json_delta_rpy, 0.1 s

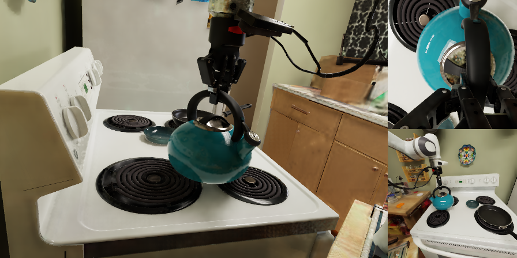R 431 328 253, -1 -3 -100, 9 100 -3, 25. Camera 111 807 370, 58 -74 -33, -75 -65 13

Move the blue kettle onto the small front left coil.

{"arm": {"position": {"x": -6.9, "y": -8.7, "z": 0.5}, "rotation": {"roll": 0.2, "pitch": -0.1, "yaw": -1.9}, "grip": 0.00}}
